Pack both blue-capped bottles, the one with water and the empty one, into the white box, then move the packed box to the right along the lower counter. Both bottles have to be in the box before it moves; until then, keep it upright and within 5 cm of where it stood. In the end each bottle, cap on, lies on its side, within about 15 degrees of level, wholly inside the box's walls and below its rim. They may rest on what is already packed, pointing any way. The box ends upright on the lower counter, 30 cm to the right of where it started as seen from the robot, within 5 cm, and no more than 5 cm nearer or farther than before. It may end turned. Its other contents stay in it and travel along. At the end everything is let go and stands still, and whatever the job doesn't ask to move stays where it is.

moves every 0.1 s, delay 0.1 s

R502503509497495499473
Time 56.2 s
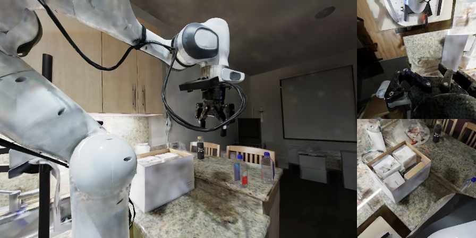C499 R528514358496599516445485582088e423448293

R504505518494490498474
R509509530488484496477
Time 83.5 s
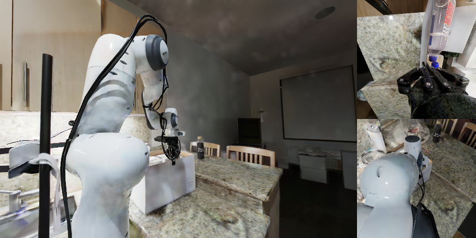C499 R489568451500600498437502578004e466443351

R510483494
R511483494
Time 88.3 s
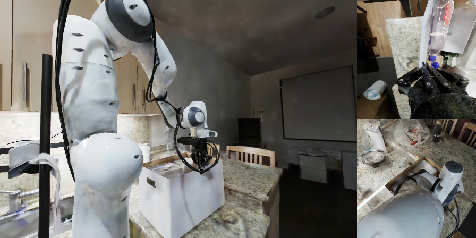C499 R526565406500600497435502576004e460437330

R513484493
R513484493
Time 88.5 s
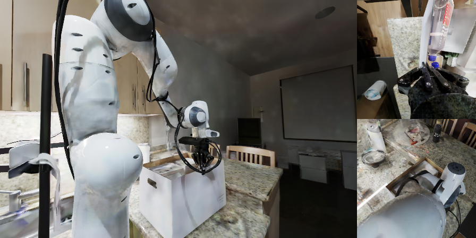C499 R527565404500600497435502576004e460437330

R514484493
R514484493
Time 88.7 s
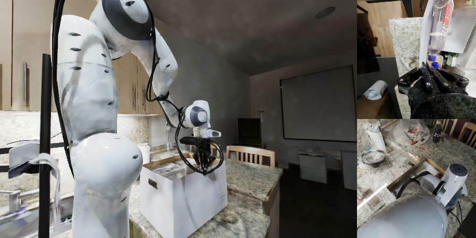C499 R529565403500600497435502576004e460437329

R514484493
R514484493
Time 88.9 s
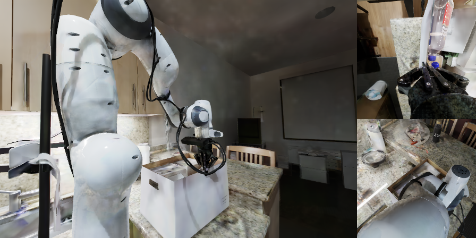C499 R530565401500600497435502576004e460437329

R514484493
R514486493
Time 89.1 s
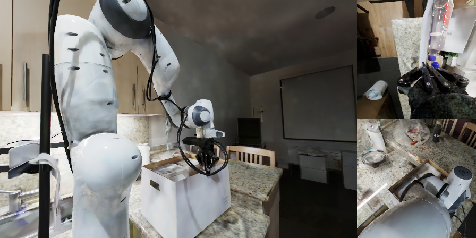C499 R532565399500600497435502576004e460437329

R514488493502499499497
R511488496
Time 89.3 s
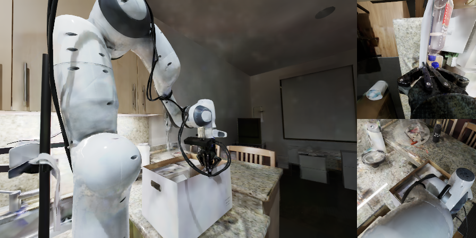C499 R533565397500600498435502576004e460437328

R510490499
R508491502
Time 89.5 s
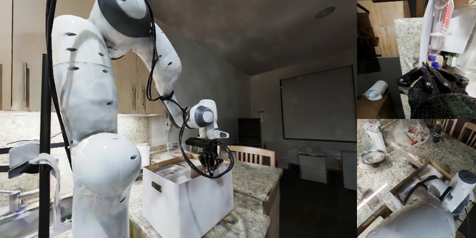C499 R534566396500600498435501576004e460437328

R508494502502500499497
R507492503
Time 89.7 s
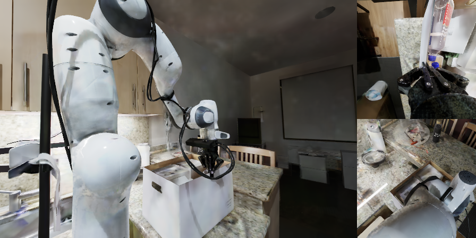C499 R535566395499600498435501576004e461437328

R505492505
R504492507
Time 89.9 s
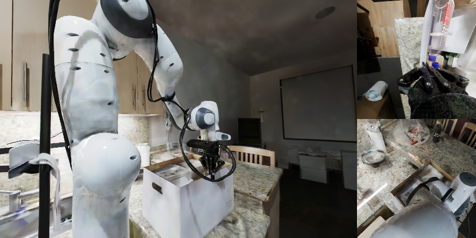C499 R535567394499600498435501576004e462437329

R504494507
R504494507502500499525
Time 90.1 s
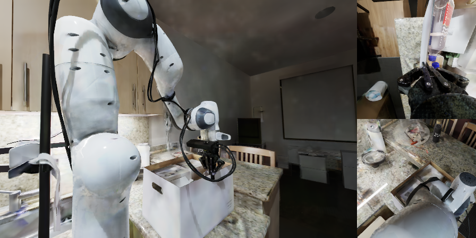C499 R535567394499600498435501576004e462437329

R504493507502500499525
R502494506502500500522
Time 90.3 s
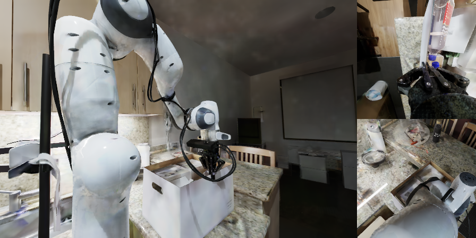C499 R536567395500600499435501576011e462437329

R497500500500500501513
R498500501
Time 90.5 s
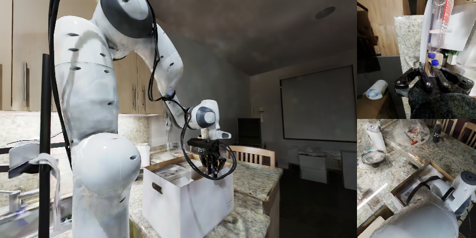C499 R537566396500600499435501576027e462437329

hold
hold
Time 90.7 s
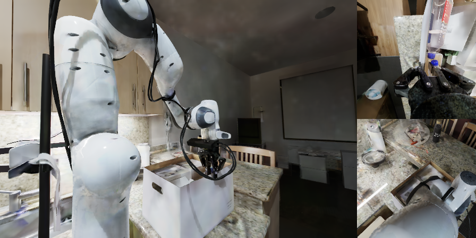C499 R536566396500600499435500576029e461437329

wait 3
R500486500
R500472500
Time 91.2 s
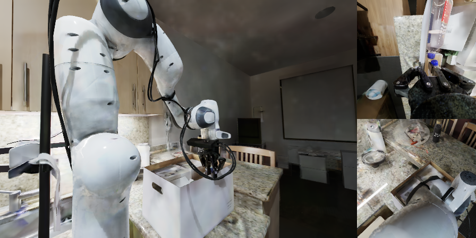C499 R536565396500600500435500576029e461437328

R499457500
R499454499
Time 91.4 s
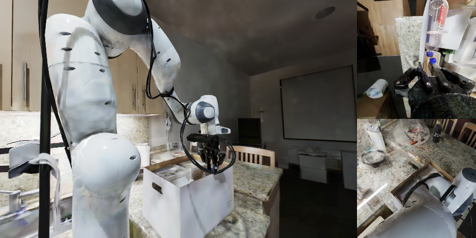C499 R537558396501600500435500576029e458437325

R500465500
R500475500
